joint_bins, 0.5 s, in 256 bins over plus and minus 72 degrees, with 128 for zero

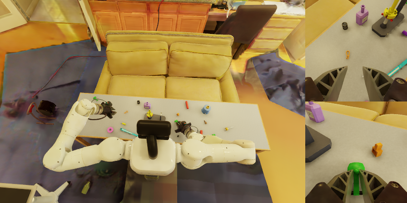R joints -22 -6 -42 -122 58 -16 -22, 340 -196 234, 70 41 -58, 50 -86 0, 8. L joints -10 18 17 -115 -41 31 -56, 345 320 394, 34 -45 -83, -80 -60 0, 27. Camera -164 -8 1500, 49 3 -87, 6 -100 0

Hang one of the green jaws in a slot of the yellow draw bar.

141 165 146 98 133 161 147 0 128 128 128 128 128 128 128 82
